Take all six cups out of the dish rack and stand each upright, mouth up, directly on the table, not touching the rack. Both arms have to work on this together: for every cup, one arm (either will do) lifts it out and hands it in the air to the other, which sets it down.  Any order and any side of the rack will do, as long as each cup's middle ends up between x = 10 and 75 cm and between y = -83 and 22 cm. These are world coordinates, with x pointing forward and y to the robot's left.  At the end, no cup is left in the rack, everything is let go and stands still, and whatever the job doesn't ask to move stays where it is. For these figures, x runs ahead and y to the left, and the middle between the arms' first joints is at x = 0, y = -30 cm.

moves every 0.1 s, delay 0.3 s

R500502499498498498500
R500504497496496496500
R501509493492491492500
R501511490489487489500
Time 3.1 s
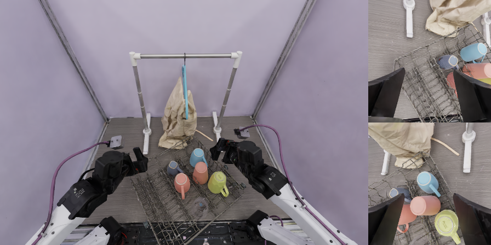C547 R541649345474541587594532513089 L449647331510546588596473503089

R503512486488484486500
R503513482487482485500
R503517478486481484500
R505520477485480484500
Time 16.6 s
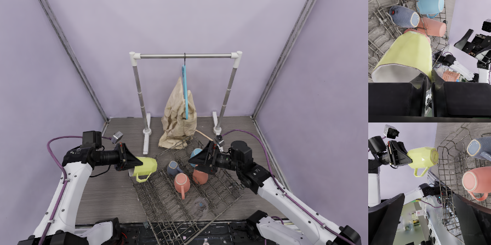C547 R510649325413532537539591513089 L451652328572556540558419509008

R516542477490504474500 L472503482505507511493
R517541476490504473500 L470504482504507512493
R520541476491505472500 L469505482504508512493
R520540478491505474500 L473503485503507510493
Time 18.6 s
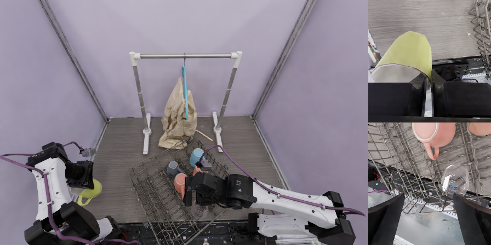C547 R511670297463585537593532520089 L398674310513597521599487501008

R535525495500507476500 L492518501502503510493
R535522498500507478500 L494515501502502507493
R534520499501506479500 L497514501502501505493
R533518499501506480500 L499512500502501504493
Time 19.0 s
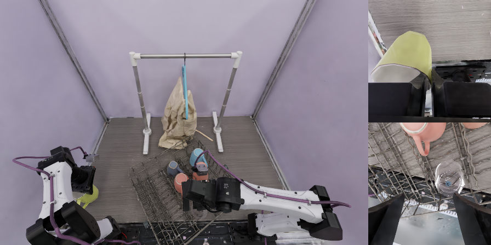C547 R511675296475589538596519518089 L394682308502599515600498499008

R533518498501505480500 L501511500502500503493
R533516499501506481500 L501509499
R533516500501506482500 L502509499
R532515500501506483500 L502509499
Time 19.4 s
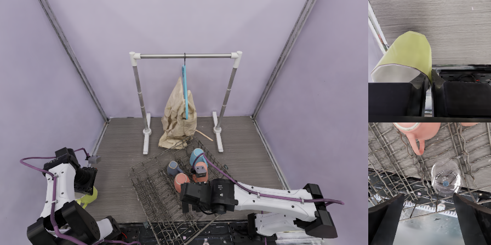C547 R512677296480590539597514518089 L393686308498599515600502498008

R532514500501505484500 L503508498
R532514500500505484500 L503505498
R533513500500505484500 L503503499
R533513500500505484500 L503502499
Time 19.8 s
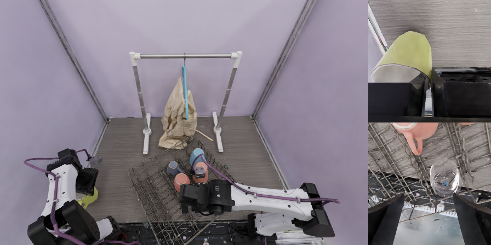C547 R512678295482590539598512517089 L392688308497599514600504498008

R532513499500504484500 L504502498
R532513499500504484500 L504502497
R531512499500504485500 L504501497
R528510499500503487500 L502500499
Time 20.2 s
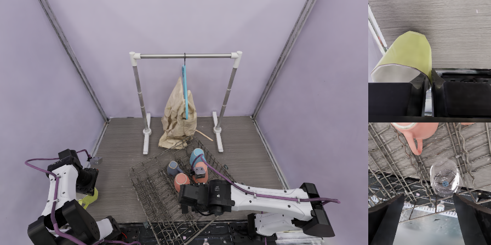C547 R512678295483590539598511517089 L392689309496599515600504498008

R525508498500502489500
R520507497499501491500
R515506497499500493500
R509504498499500496500
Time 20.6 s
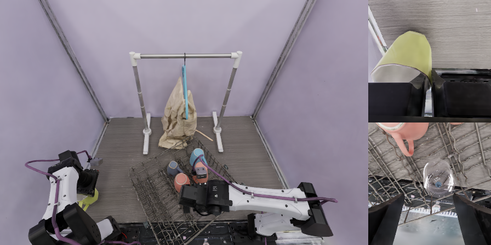C547 R515679296489591541599505514089 L393689308496599516600505498008

R504502499
R501501499
hold
hold
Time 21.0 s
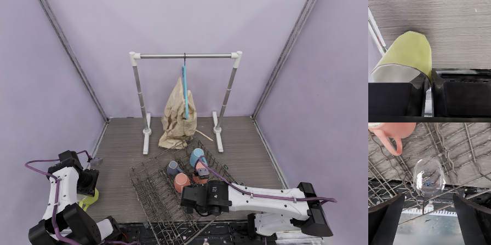C547 R520681296496591541599499513089 L393689308496599516600504498008

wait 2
R498509501 L500503500498501500493
R498518502 L500505500
R497531504 L500508500496500499493
R492537506 L499511500494500499493
